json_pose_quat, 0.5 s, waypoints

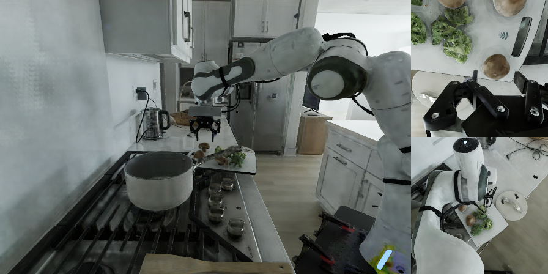R 704 100 116, 5 -9 -99, 77 64 -2, 65. Camera 51 754 421, 67 -68 -30, -70 -71 2
{"arm": {"position": [0.704, 0.100, 0.116], "rotation": [0.042, 0.423, 0.905, -0.032], "gripper": 0.065}}

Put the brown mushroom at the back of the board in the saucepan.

{"arm": {"position": [0.709, 0.099, 0.076], "rotation": [0.048, 0.426, 0.903, -0.022], "gripper": 0.066}}
